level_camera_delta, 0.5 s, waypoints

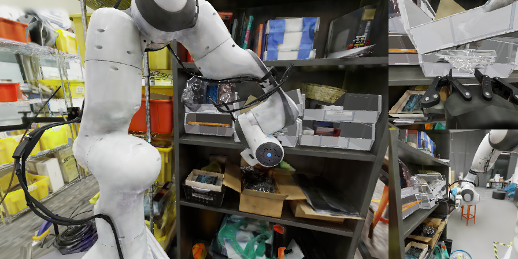R 310 250 735, 31 19 93, 95 -2 -31, 70. Camera 289, 0 27 96, 100 -1 0

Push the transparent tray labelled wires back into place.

R512508531497500503499
